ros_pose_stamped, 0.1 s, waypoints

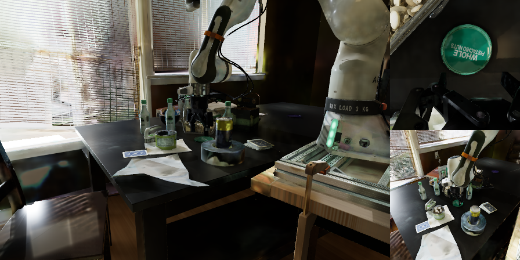R 528 63 35, -1 2 -100, -99 11 1, 88. Camera -184 778 309, 70 -67 -24, -70 -72 0
pose: {position: {x: 0.5282, y: 0.0630, z: 0.0349}, orientation: {x: -0.666, y: 0.746, z: 0.009, w: 0.002}}
gripper: {position: 0.0875}

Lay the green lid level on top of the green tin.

pose: {position: {x: 0.5334, y: 0.0639, z: 0.0248}, orientation: {x: -0.662, y: 0.749, z: 0.002, w: 0.001}}
gripper: {position: 0.0880}
